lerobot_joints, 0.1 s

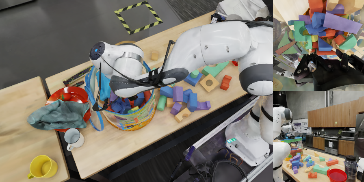R joints 35 21 6 -100 -10 102 157, 446 337 163, -18 -31 -93, 92 -39 -4, 80. Camera 83 585 1030, 36 -26 -89, -59 -81 0
{"j1.pos": 34.8, "j2.pos": 21.4, "j3.pos": 6.2, "j4.pos": -99.7, "j5.pos": -9.9, "j6.pos": 101.6, "j7.pos": 157.0, "grip.pos": 91}

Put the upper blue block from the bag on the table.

{"j1.pos": 35.7, "j2.pos": 22.7, "j3.pos": 5.5, "j4.pos": -98.1, "j5.pos": -11.6, "j6.pos": 100.4, "j7.pos": 160.1, "grip.pos": 91}
